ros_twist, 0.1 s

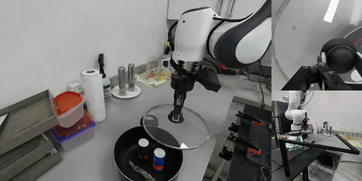R 396 236 197, 0 0 -100, -35 94 0, 46. Camera 246 656 523, 56 -68 -48, -77 -64 1

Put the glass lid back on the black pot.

twist: {linear: {x: 0.020, y: 0.112, z: -0.021}, angular: {x: 0.00, y: 0.00, z: 0.00}}
gripper: {position: 0.006}
